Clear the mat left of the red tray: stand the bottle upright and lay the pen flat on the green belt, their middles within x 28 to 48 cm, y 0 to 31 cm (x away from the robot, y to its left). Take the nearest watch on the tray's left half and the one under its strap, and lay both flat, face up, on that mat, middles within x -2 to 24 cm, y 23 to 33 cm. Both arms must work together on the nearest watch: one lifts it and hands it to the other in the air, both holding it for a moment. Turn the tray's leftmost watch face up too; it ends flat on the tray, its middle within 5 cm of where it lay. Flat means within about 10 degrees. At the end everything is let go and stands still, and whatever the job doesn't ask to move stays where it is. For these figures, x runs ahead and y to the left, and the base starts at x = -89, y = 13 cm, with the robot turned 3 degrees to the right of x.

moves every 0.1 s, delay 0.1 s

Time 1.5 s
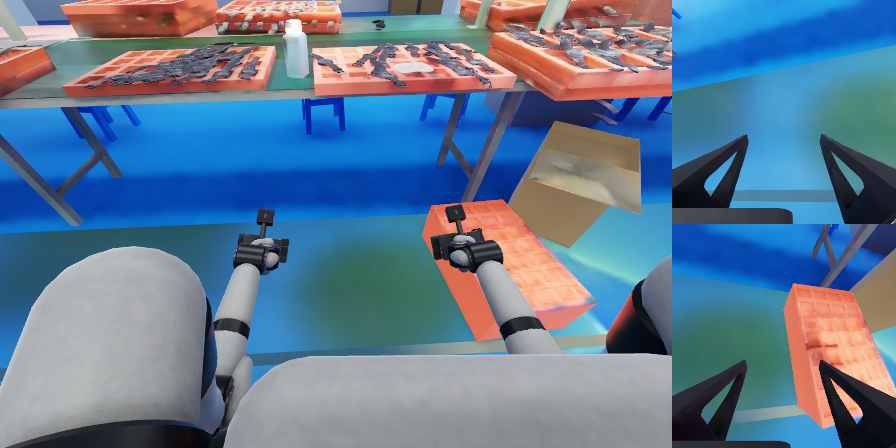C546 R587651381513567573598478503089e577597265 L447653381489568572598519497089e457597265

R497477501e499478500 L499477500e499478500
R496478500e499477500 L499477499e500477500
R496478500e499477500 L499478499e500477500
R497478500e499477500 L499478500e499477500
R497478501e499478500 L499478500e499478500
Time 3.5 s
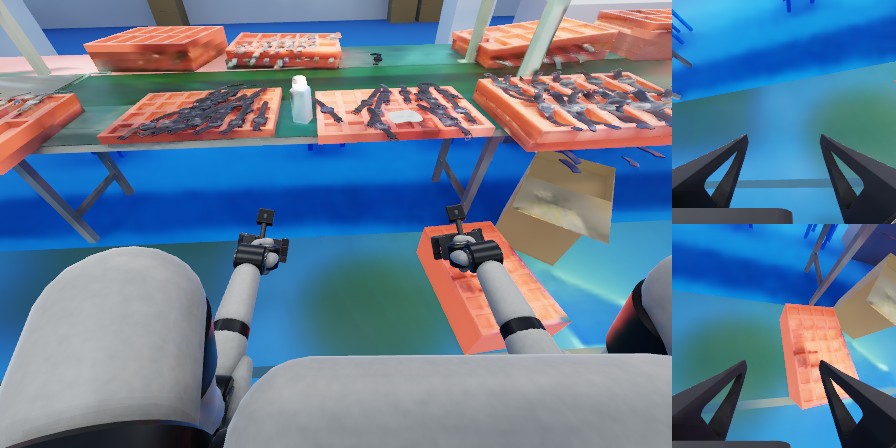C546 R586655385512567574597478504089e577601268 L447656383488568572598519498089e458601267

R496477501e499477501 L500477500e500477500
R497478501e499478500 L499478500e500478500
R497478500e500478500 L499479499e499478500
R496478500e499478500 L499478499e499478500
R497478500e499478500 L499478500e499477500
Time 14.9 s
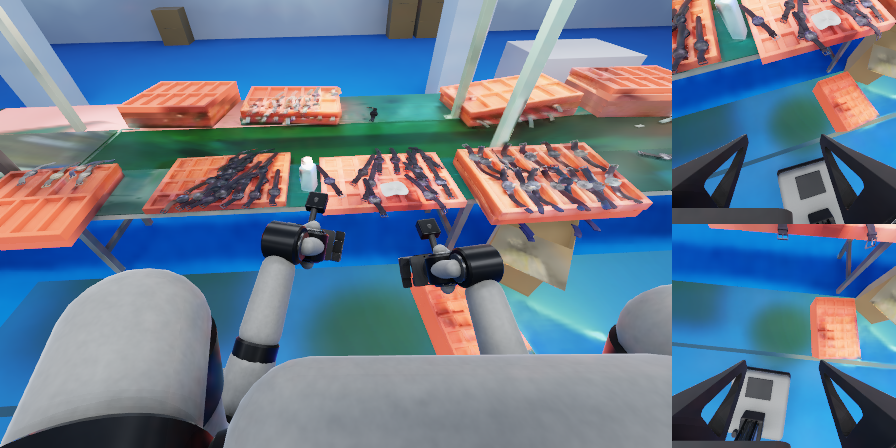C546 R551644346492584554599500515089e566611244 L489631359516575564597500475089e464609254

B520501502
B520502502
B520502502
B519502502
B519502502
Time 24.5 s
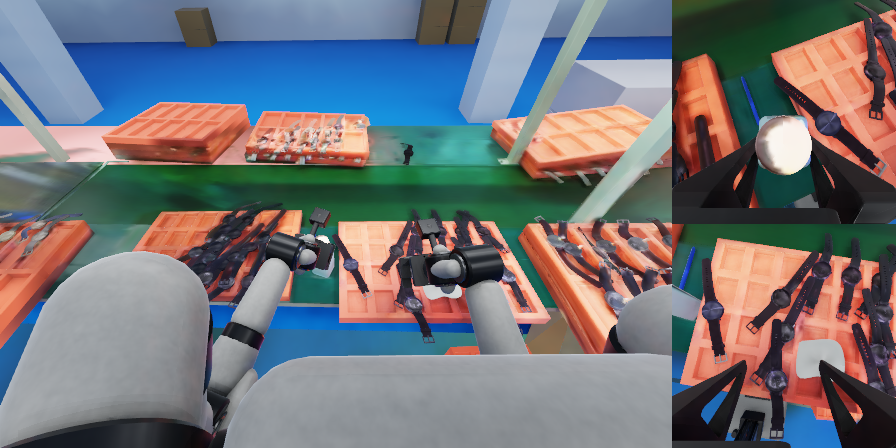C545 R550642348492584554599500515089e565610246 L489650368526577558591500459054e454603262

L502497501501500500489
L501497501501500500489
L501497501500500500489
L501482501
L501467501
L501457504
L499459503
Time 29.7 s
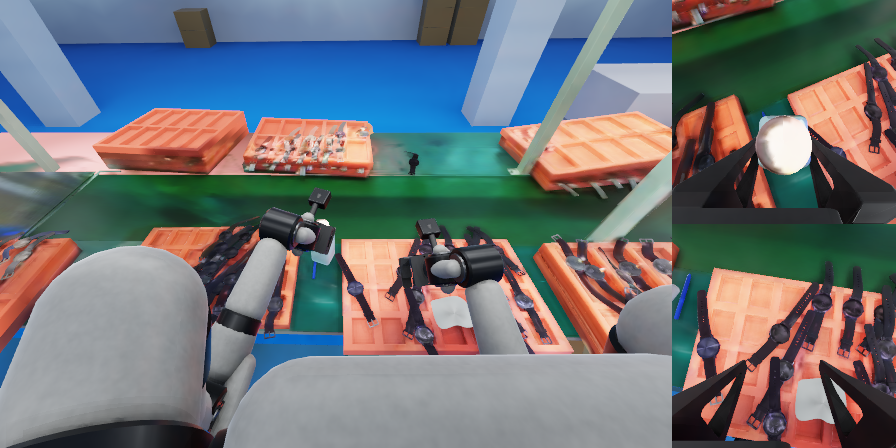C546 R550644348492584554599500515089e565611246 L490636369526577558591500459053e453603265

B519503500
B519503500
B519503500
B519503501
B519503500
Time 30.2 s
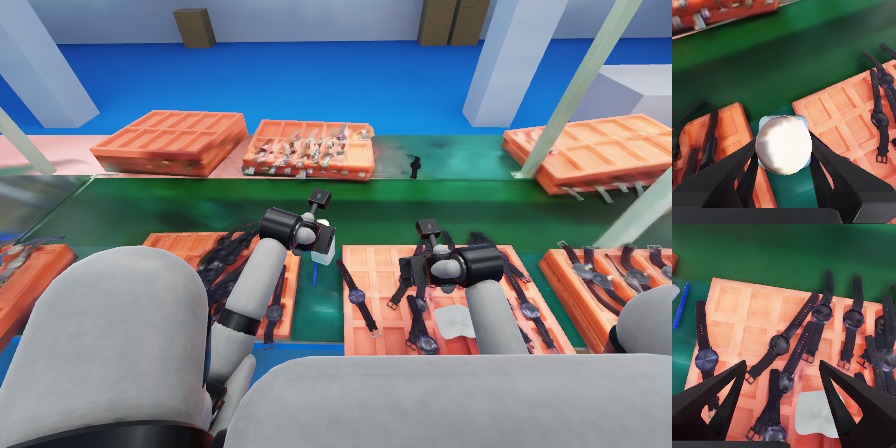C546 R547638350492584554599500515089e562606248 L486631372526577558591500459053e450598268

B519503500
B519503500
B518503500
B518503500
B514502500
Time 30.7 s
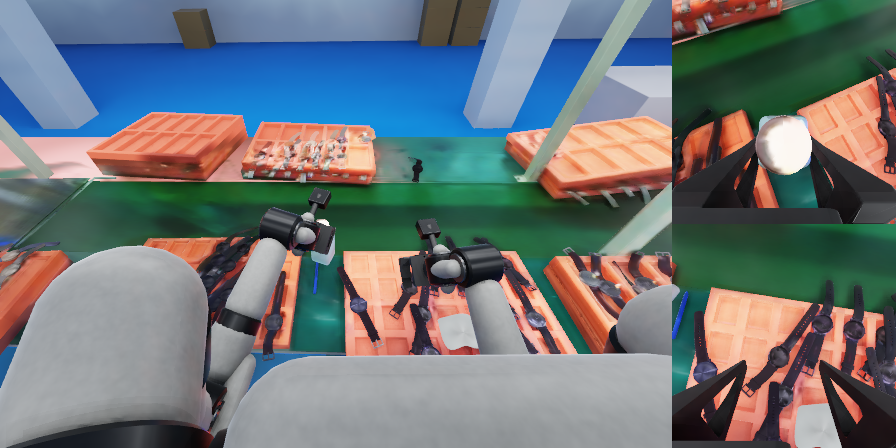C546 R551645347492584554599500515089e566612245 L490637368526577558591500459053e454604264

B509502500
hold
hold
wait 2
L511499510500499500490
L522500519500497500490
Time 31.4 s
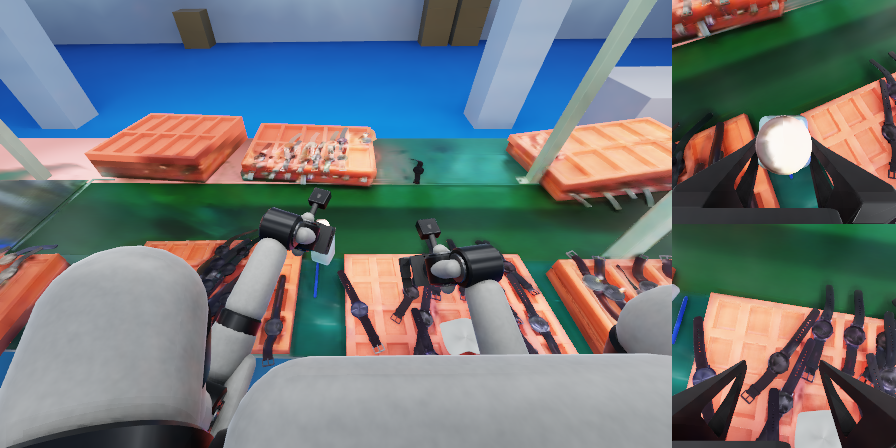C546 R550643350492584554599500515089e565611248 L489636372526577558592500460053e454603268

L530498523501497499490
L530495524502497499490
L528495526502497500490
L529495525502497500490
L530497525501497500490
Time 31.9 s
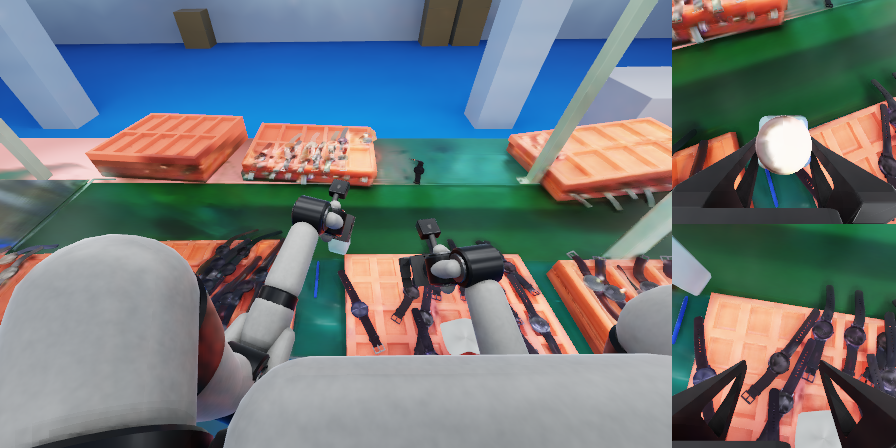C546 R550643350492584554599500515089e565611248 L502638382522577559594499466053e467601278

L530499525501497500490
L526497522502498500490
L516506518
L508516517501499500490
L502521509e512495504
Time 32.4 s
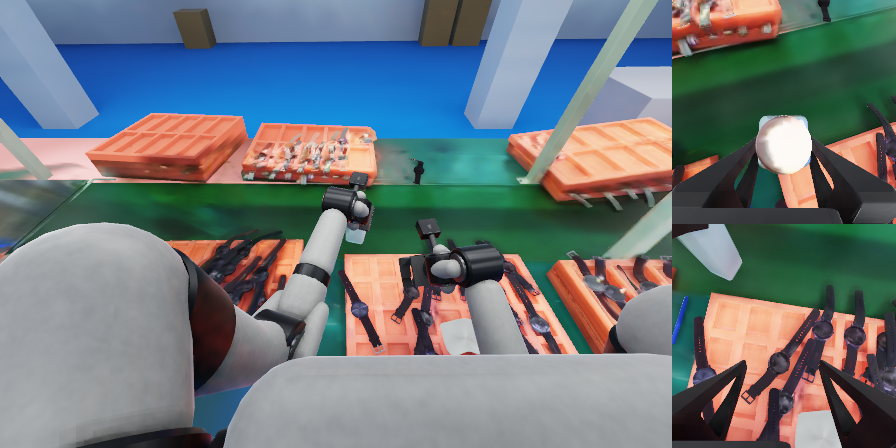C546 R550643350492584554599500515089e565611248 L513641393520577561595500470053e478596286

L501517503e509499499
L505510501
L503510500
L500508500
L501505500
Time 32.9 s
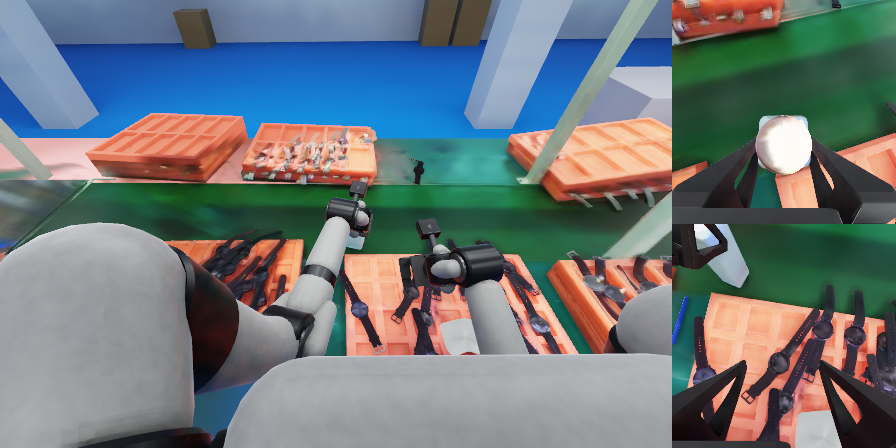C546 R550643350492584554599500515089e565611248 L513649394519577561596500471053e481595288

hold
hold
L501499500501501500534
L500500499501501500534
L500500498500500500524
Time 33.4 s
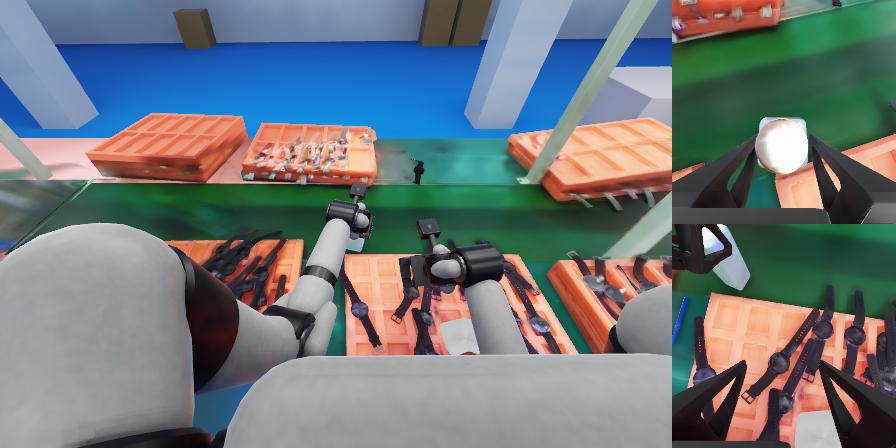C546 R550643350492584554599500515089e565611248 L513650395519577561596500470071e481596287

L500500498500500500506
L495497484
L489492471
L487493464
L489501472
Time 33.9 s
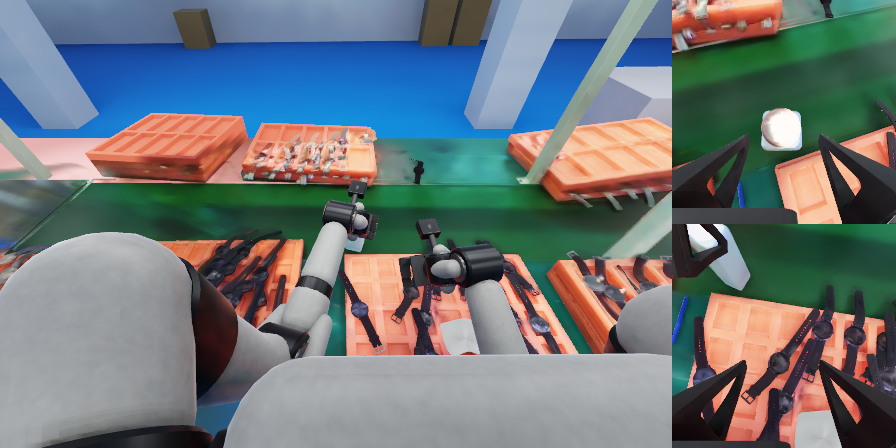C546 R550643350492584554599500515089e565611248 L512644389520575563595500470085e479600282

L487504474497499501491
L482502471497498501491e495512473
L479500468498497500495e494513469
L487506475497498500500
L483510477496498501485
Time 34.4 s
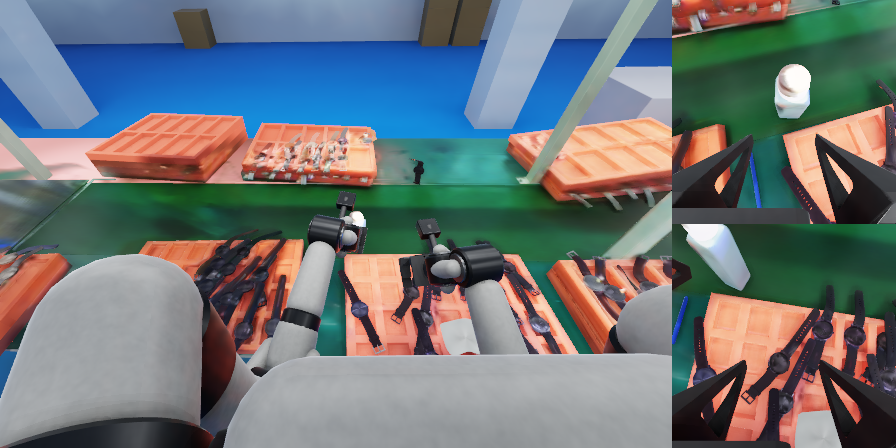C546 R550643350492584554599500515089e565611248 L504644376518576562596500473076e475606269

L478509476496497500485
L473508473496495500493
L482510478496497501500
L486511478496497500485
L480511476496496500485
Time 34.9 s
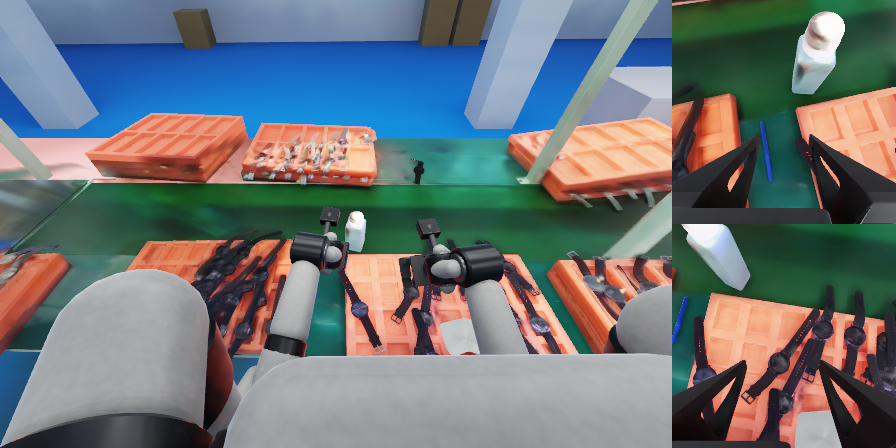C546 R550643350492584554599500515089e565611248 L494648366514579559598499479057e472610260

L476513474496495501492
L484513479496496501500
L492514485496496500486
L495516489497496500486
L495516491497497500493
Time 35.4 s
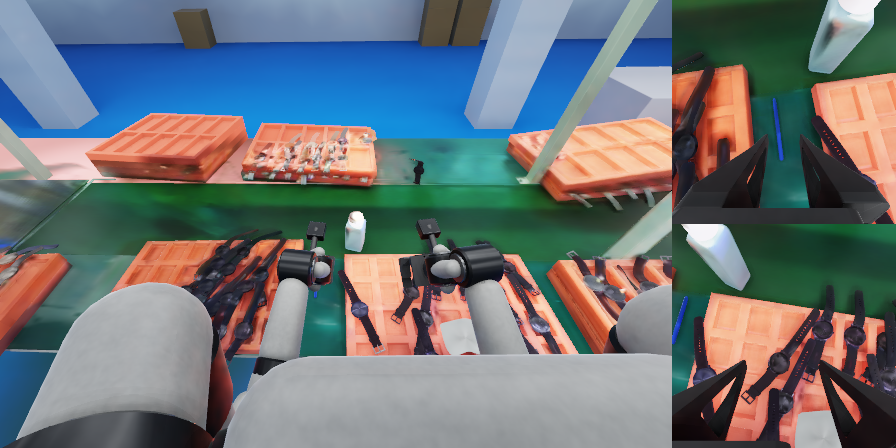C546 R550643350492584554599500515089e565611248 L486653358508582556599500486034e471611253

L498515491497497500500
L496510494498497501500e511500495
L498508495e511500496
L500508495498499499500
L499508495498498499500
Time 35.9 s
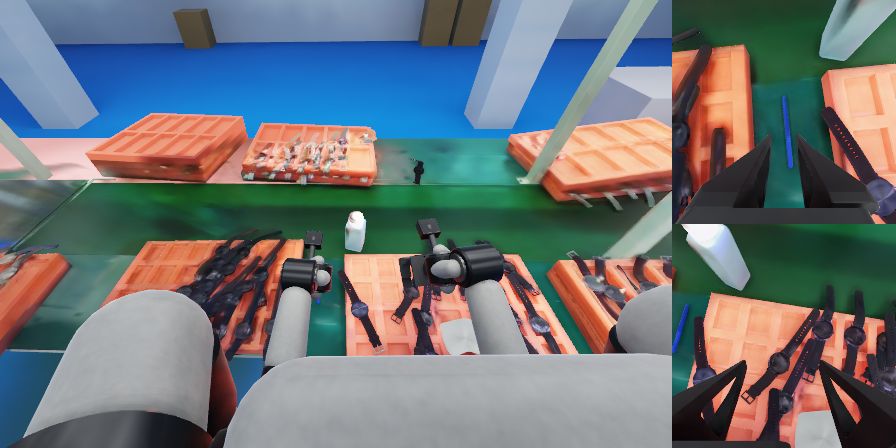C546 R550643350492584554599500515089e565611248 L484659355505584554599500490030e475612250

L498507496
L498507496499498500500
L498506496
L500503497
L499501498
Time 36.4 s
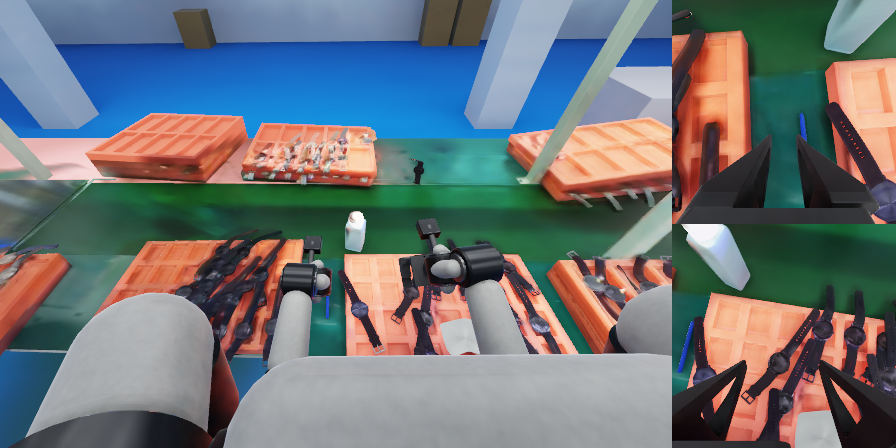C546 R550643350492584554599500515089e565611248 L484662354505585553600499492030e476612249

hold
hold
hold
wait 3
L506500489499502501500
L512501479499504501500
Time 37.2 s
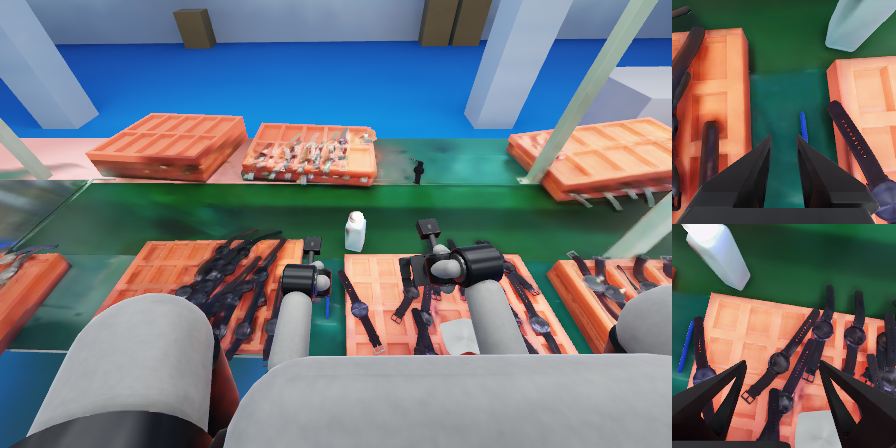C546 R550643350492584554599500515089e565611248 L484663353505585553600499492030e476612248

L515501477500505500500
L506502485
L505500489500502501500
L508497490500503500500
L508497489
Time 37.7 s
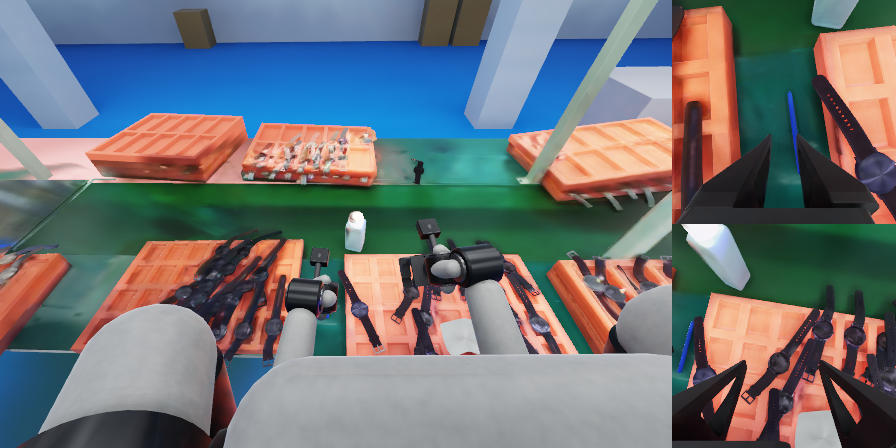C546 R550643350492584554599500515089e565611248 L488664345507585552599500488030e476612242

L506500489
L506500491499502500500
L506498493
L504497494500502500500
L506498493
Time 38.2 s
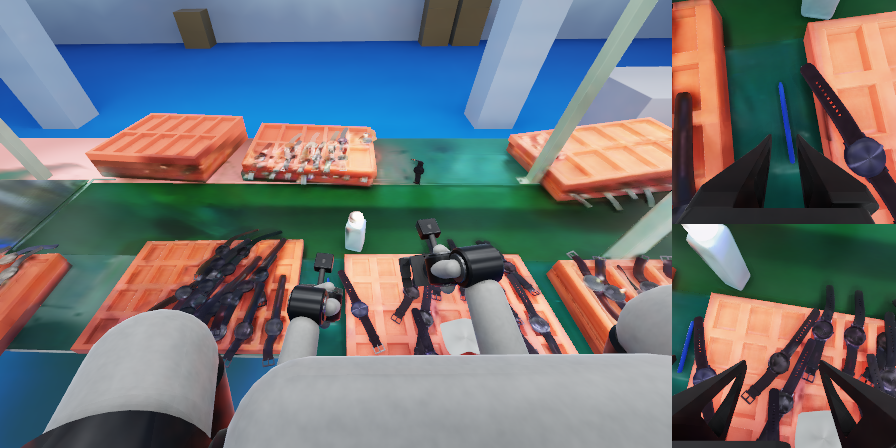C546 R550643350492584554599500515089e565611248 L491664341508585551599500485030e475612239

L504499493e503498493
L504498496
L504498499
L504497501
L504497501
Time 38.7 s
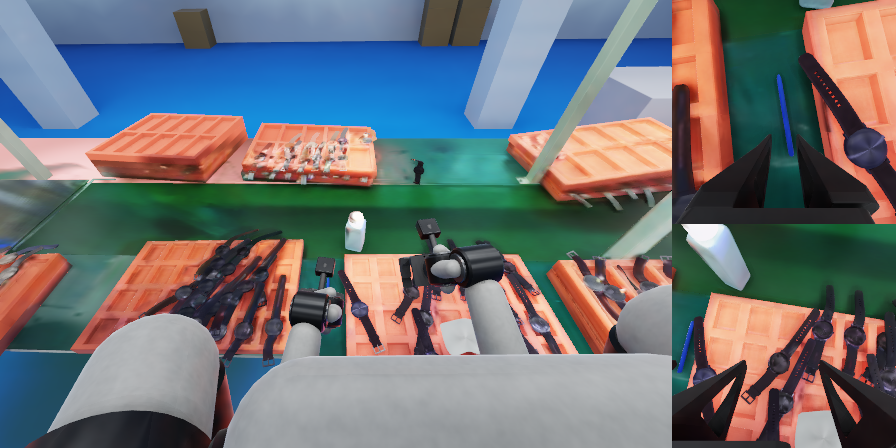C546 R550643350492584554599500515089e565611248 L491665339507586551599501485030e475612236

L504497501
L504497501
L502497500
L501498500
L501498500
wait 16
L500501500501501500500
L501504500
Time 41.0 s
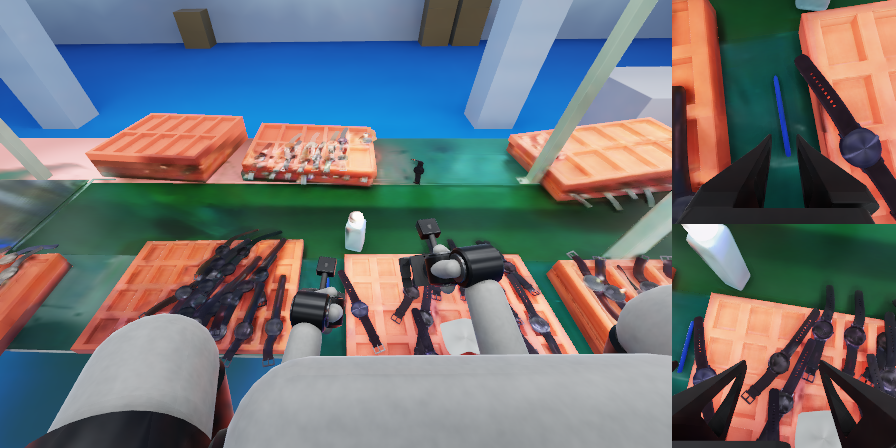C546 R550643350492584554599500515089e565611248 L492665339508586551599500484030e476612236

L501505500
L500508498
L499508498
L499506498500501500500
L498506499
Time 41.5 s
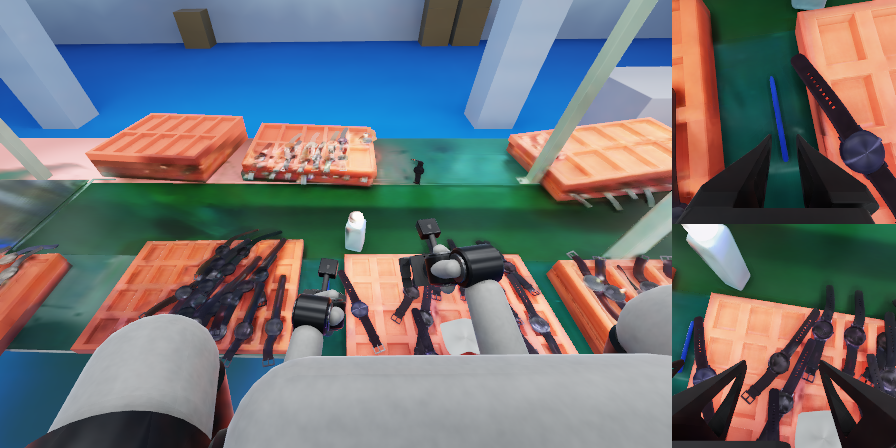C546 R550643350492584554599500515089e565611248 L493667339509585552599500483030e476612236

L497508499
L498507499
L498506500
L498506500
L498506499
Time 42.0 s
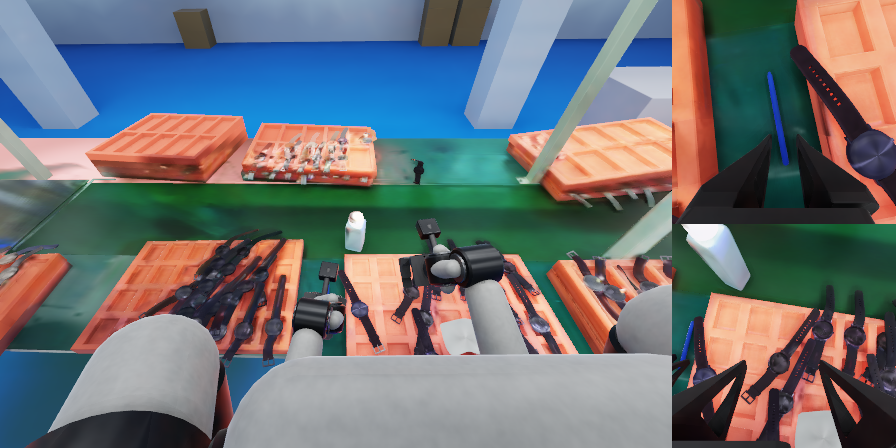C546 R550643350492584554599500515089e565611248 L493670339509585552598500482030e475612236

L498505500
L498507500
L500500500
L500500500500500500500
hold
